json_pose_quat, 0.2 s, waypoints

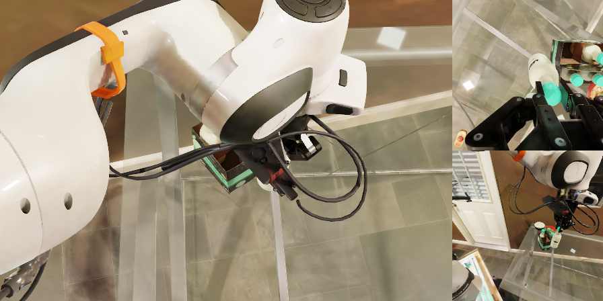R 512 -202 301, 2 3 -100, 44 90 3, 25. Camera 146 -296 1076, 38 18 -91, 43 -90 0
{"arm": {"position": [0.512, -0.202, 0.301], "rotation": [0.005, 0.227, 0.974, 0.014], "gripper": 0.025}}

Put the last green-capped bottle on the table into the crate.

{"arm": {"position": [0.503, -0.164, 0.320], "rotation": [-0.004, 0.237, 0.971, -0.001], "gripper": 0.000}}
